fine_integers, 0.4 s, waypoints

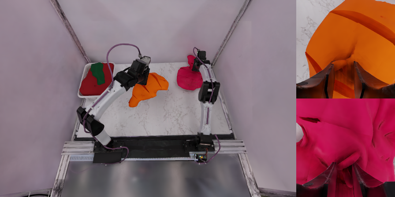R 631 -381 65, 64 -18 -75, -26 -97 1, 21. L 360 51 293, 70 -29 -65, -37 -93 2, 25. Camera -166 11 972, 49 2 -87, 0 -100 -3
63059,-38111,6502,28226,-3721,10735,2062,35986,5109,29329,26551,-5040,12273,2477

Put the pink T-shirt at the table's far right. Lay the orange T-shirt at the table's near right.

63813,-39895,6347,27802,-4184,11112,6004,34133,-3261,27976,24577,-7246,12711,0
